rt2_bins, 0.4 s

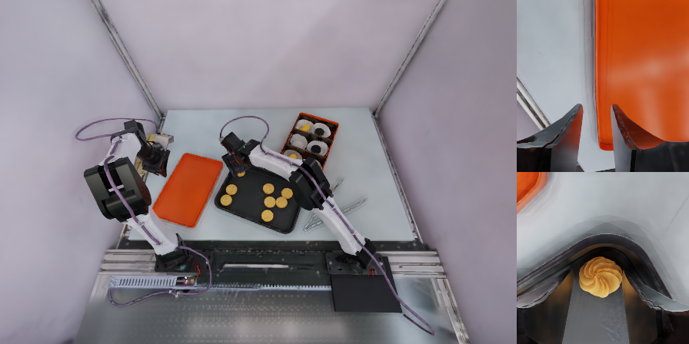R 384 126 19, 38 29 -88, 59 -81 -1, 46. L 335 440 86, 24 -8 -97, -28 -96 1, 27. Camera -119 13 857, 51 3 -86, 1 -100 -3

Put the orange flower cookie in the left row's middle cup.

0 128 128 144 129 127 128 153 128 128 128 128 128 128 172
